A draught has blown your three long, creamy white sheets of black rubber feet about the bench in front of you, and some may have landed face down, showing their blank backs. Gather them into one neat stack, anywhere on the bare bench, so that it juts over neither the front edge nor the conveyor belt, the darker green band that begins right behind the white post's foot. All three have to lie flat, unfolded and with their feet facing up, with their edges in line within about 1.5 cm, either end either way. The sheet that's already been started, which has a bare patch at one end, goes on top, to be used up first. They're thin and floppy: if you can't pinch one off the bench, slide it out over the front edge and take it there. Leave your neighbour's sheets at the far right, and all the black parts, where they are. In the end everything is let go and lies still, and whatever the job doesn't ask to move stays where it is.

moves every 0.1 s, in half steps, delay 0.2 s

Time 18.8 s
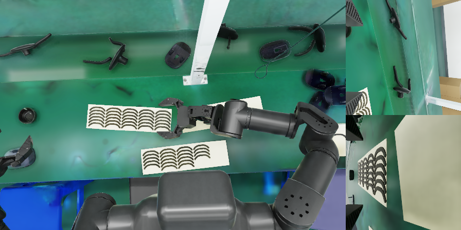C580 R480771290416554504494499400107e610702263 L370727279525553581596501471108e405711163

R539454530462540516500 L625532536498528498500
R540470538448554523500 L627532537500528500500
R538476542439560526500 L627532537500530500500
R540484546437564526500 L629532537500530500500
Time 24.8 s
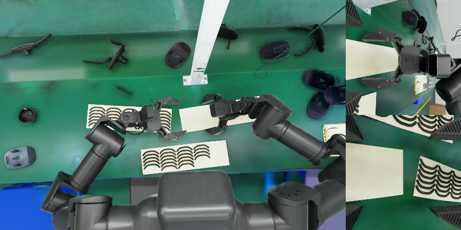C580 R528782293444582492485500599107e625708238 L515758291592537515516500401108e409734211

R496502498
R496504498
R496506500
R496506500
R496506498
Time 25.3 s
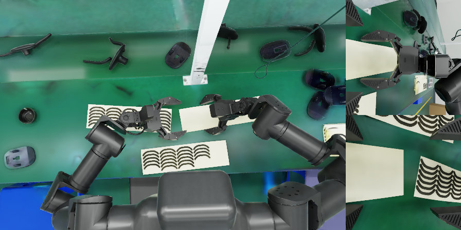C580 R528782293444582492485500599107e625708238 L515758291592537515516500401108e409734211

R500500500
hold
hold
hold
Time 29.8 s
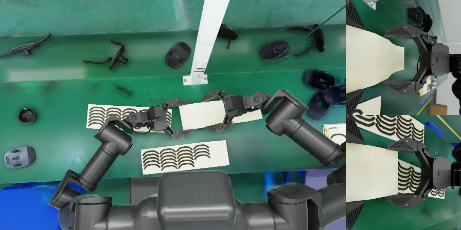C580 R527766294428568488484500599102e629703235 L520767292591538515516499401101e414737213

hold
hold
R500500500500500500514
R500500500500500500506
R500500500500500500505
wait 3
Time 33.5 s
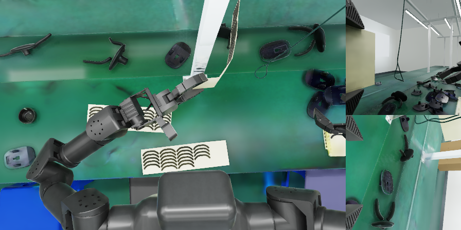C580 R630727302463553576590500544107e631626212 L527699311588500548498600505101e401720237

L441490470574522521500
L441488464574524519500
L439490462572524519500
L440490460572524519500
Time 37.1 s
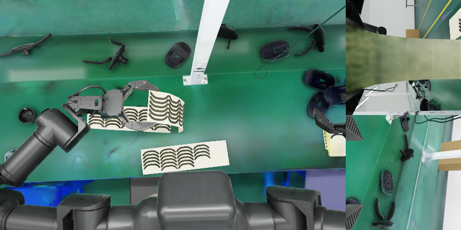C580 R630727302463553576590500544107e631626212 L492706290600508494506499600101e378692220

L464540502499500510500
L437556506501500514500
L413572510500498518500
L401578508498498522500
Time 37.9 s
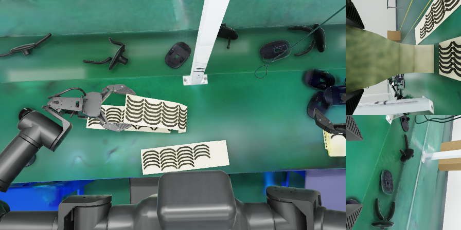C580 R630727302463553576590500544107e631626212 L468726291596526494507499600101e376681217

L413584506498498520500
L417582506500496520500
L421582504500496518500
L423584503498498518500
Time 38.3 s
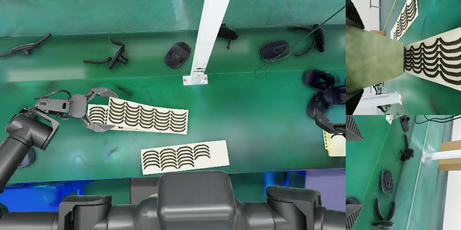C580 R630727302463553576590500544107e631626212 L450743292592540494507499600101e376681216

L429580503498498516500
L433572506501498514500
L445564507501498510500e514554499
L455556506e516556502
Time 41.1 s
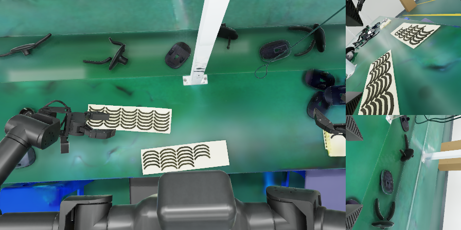C580 R630727302463553576590500544107e631626212 L452756281588547505456577546108e375677216

L559488476458474496500
L557498469454472498500
L546498478464478498500
L562508460450472497500
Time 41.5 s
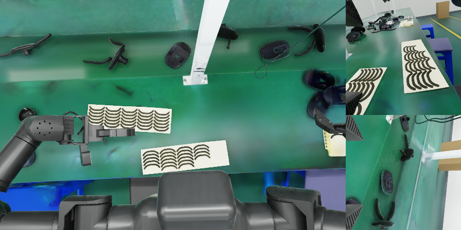C580 R630727302463553576590500544107e631626212 L467752276588547510453588499108e376683216

L588506458430456495500
L605520438418454496500
L609522436418454496500
L613522437418454494500
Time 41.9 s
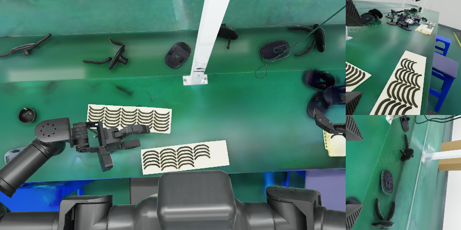C580 R630727302463553576590500544107e631626212 L483754270585550514463577449108e377687214

L613522435418454494500
L613520439420456494500e549622455
L610518440422456492500e571638451
L586524458440464492500
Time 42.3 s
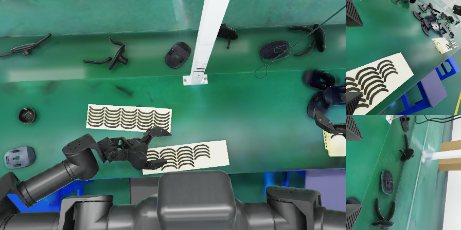C580 R630727302463553576590500544107e631626212 L502760260582556513487539409108e380699210

L564536466456476496500
L532554483476488498500
L513562493494496499500
L498546498
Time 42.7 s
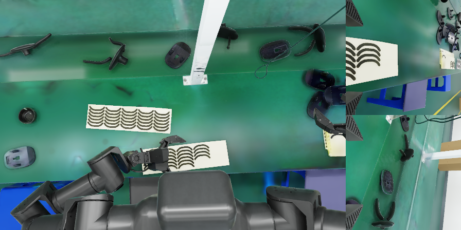C580 R630727302463553576590500544107e631626212 L518768253582557509511500401108e393719203

L500514496
L502500500
hold
hold
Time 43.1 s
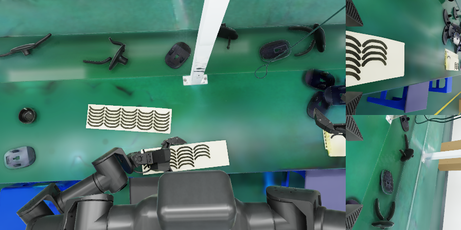C580 R630727302463553576590500544107e631626212 L518774252581558509511500401108e395721202

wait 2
L500504500
L498510500
L498508500
L498510498
L498512498498502498500
L498510498
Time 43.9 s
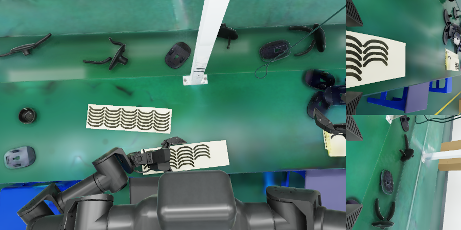C580 R630727302463553576590500544107e631626212 L518775253581558509511500401108e395722201

L498512498
L498510498
L498510498
L498510498
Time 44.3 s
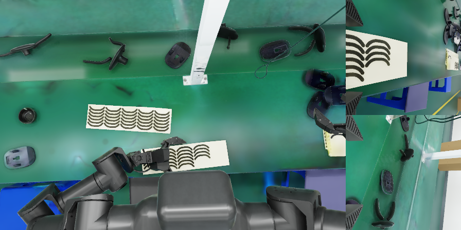C580 R630727302463553576590500544107e631626212 L517777253582557509511500401108e395722201

L500512496
L500514496
L500514496
L500514498
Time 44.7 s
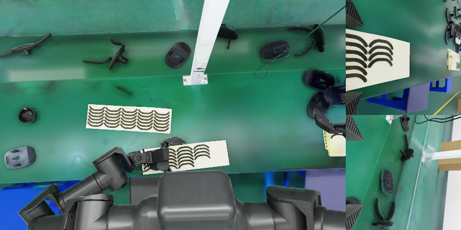C580 R630727302463553576590500544107e631626212 L517780252582557509511500401108e395722201

L500514498
L500500500500500500500
L500500500
hold
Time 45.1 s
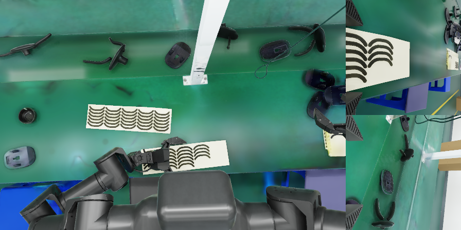C580 R630727302463553576590500544107e631626212 L518780253583556509510500401108e396723201

hold
hold
L500502500500500502490
L500502500500500504490
L500502500500500502492
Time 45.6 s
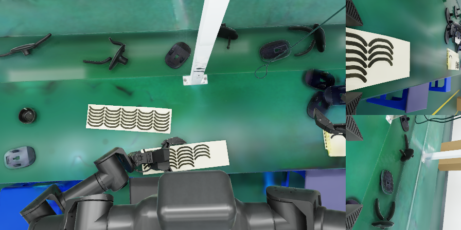C580 R630727302463553576590500544107e631626212 L518780253582556509510500401108e396723201

L496504500500500502495
L496504500
L496502500
L496500500
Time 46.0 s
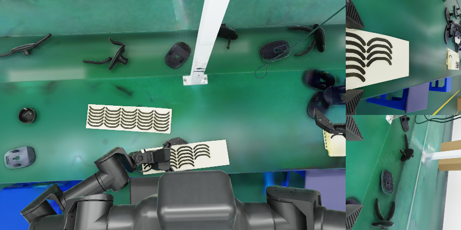C580 R630727302463553576590500544107e631626212 L519779253582556509510500401103e396723201

L498498500500500502507
L498490500
L498480502
L502448502
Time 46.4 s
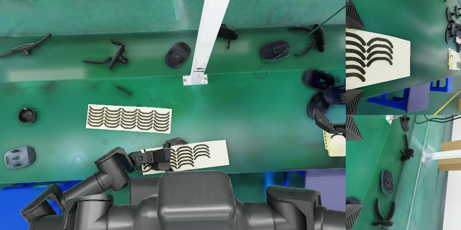C580 R630727302463553576590500544107e631626212 L518779252581558508510500401103e396722202

L504424500
L504410502
L504410502
L504410504
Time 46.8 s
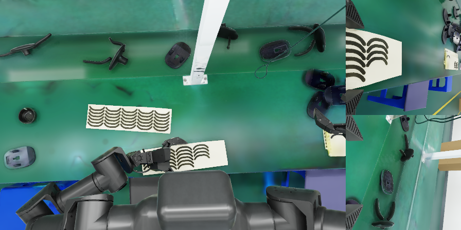C580 R630727302463553576590500544107e631626212 L518768252581558508511499401103e394721203

L504410502
L502442502
L504472502
L502492500
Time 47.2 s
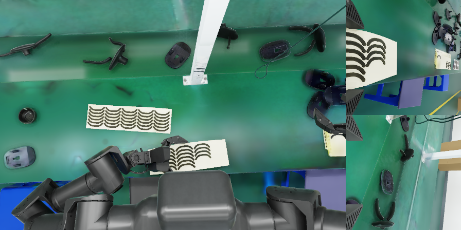C580 R630727302463553576590500544107e631626212 L517755252581558508511499401102e393720205

L504494498
L504494498
L504494498
L502496498
L502498498
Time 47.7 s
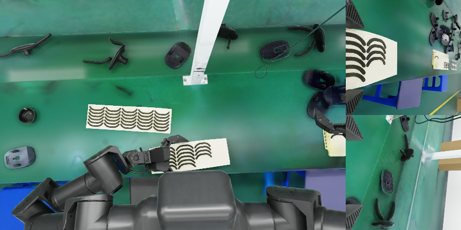C580 R630727302463553576590500544107e631626212 L518753253581558509511500401102e393720205

hold
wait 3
L457496528500502500500
L414496556500506500500
L385506585504504504500
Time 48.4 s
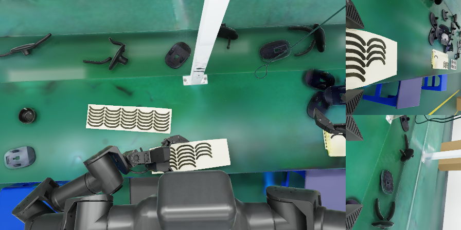C580 R630727302463553576590500544107e631626212 L517752253582557507509499400102e392718205

L385504583502504502500
L386504581502504502500
L386504581502504502500
L388502581500506502500
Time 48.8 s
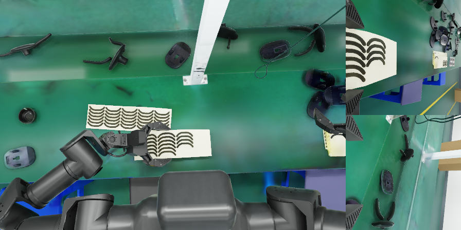C580 R630727302463553576590500544107e631626212 L497751266583556502503500400102e383706206

L388502581500504502500
L392502582502504502500
L394504578502504502500e514526525
L417524564e522540524
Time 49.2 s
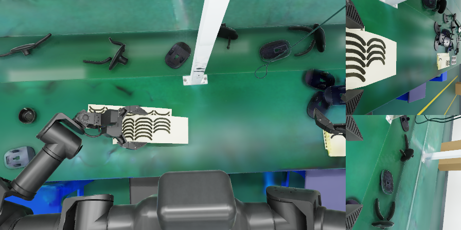C580 R630727302463553576590500544107e631626212 L473751281582556496496499400102e382703210

L437540550502500500500
L463568527
L482586518
L496590504
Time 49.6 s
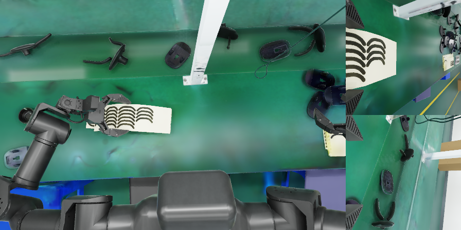C580 R630727302463553576590500544107e631626212 L459759291582557496494501400102e386710214

L498582502
L498564502
L498550502
L496526502500500500514
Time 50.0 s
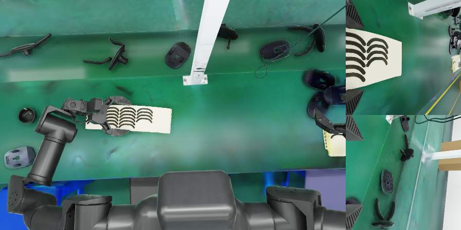C580 R630727302463553576590500544107e631626212 L459775292582557495494500400102e392718216

L498510500498500500506
L498502502500500502505
hold
hold
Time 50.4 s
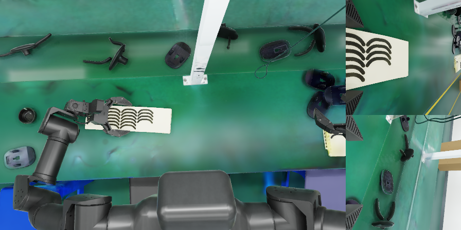C580 R630727302463553576590500544107e631626212 L459778292582557495494500400106e394720217

L496502500
L496502500
hold
hold
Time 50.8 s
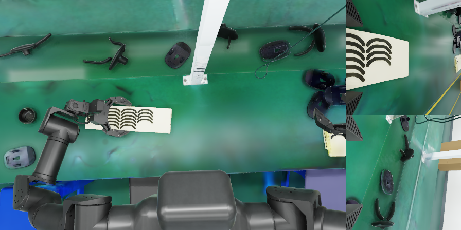C580 R630727302463553576590500544107e631626212 L459778292582557495494500400108e393719217

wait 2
L498466502
L496432502
L476416504
L456422502
L431428503
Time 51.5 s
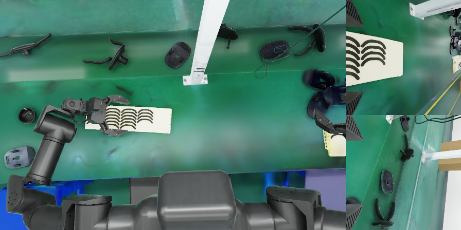C580 R630727302463553576590500544107e631626212 L457767292582557495494500400108e389714216

L419428506
L413430508
L413432508
L413432508
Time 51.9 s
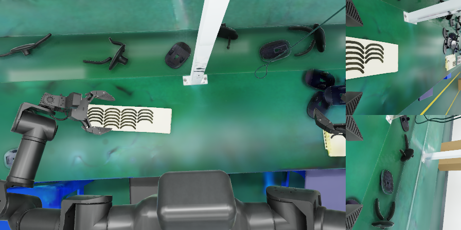C580 R630727302463553576590500544107e631626212 L444754292582557495494500400108e384706215

L411432507
L447458507
L483486506
hold
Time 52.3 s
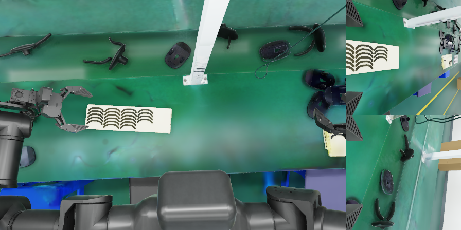C580 R630727302463553576590500544107e631626212 L426741294582558495494500400108e380698215

hold
hold
hold
hold
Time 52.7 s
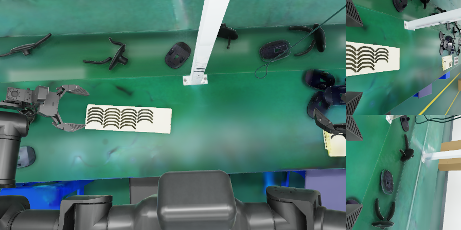C580 R630727302463553576590500544107e631626212 L426741294582557495494500400108e380697215

hold
hold
hold
hold
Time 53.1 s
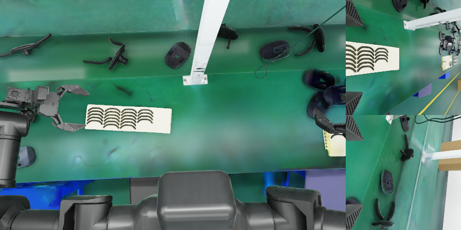C580 R630727302463553576590500544107e631626212 L427741294582557495494500400108e380697215

hold
hold
hold
hold
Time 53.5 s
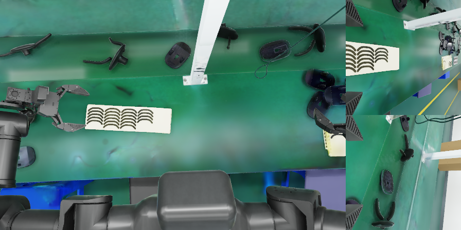C580 R630727302463553576590500544107e631626212 L427741294582557495494500400108e380697215

done
